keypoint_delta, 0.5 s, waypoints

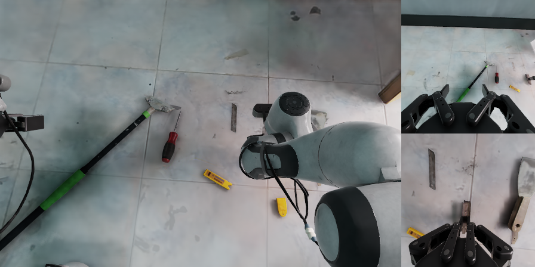R 207 1059 344, 0 100 0, 100 0 -2, 15. L -386 699 305, 5 88 47, 100 -3 -5, 89. Camera 1090, 0 93 36, 100 0 0

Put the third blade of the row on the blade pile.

R503499500501500499501500499 L500500500504500500496500500
